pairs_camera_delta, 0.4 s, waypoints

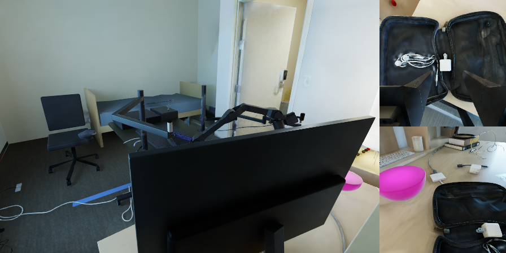R 582 145 1142, 36 93 11, -51 29 -81, 51. Camera 603, 0 -94 -33

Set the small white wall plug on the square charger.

position x=+18 y=+65 z=+13 rotation rx=+0.4 ry=-0.9 rz=-0.5 grip=+1
